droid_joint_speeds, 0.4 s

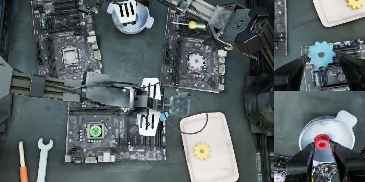R joints -30 48 -47 1 90 -40, 273 11 73, -2 -2 -100, 98 19 -2, 25. L joints -3 27 -5 1 39 -1, -33 -91 79, -4 -47 -88, -100 7 0, 54. Camera -122 2 865, 19 -3 -98, 0 -100 3

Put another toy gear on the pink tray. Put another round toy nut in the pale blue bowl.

[0.00, 0.07, 0.25, 0.01, -0.26, -0.01, 1.00, -0.10, 0.97, -1.56, -0.02, 0.51, 0.08, 0.80]
